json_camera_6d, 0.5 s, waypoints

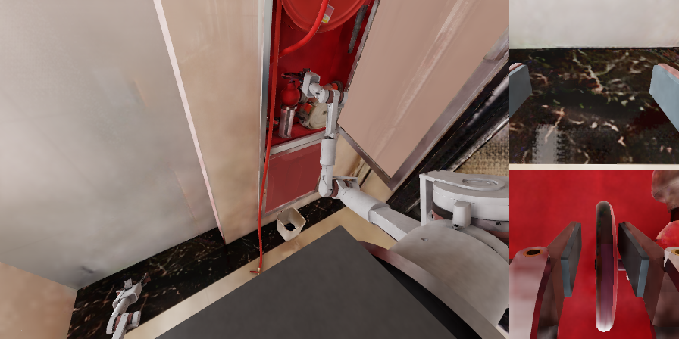R 244 -483 844, -4 -66 75, -1 75 66, 28. L -635 598 889, -36 9 93, 88 -30 37, 78. Base. Head -29 41. Camera 1452, 0 -75 -66
{"right": {"position": [0.244, -0.483, 0.844], "rotation": [0.999, -0.025, 0.037, -0.006, 0.748, 0.663], "gripper": 0.028}, "left": {"position": [-0.635, 0.598, 0.889], "rotation": [-0.306, -0.952, -0.031, 0.881, -0.295, 0.368], "gripper": 0.078}, "base": [0.000, 0.000, 0.000], "head": [-0.498, 0.719]}

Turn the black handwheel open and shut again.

{"right": {"position": [0.259, -0.503, 0.876], "rotation": [0.810, -0.391, 0.437, 0.005, 0.750, 0.662], "gripper": 0.029}, "left": {"position": [-0.635, 0.598, 0.889], "rotation": [-0.305, -0.952, -0.030, 0.882, -0.294, 0.369], "gripper": 0.078}, "base": [0.000, 0.000, 0.000], "head": [-0.497, 0.721]}
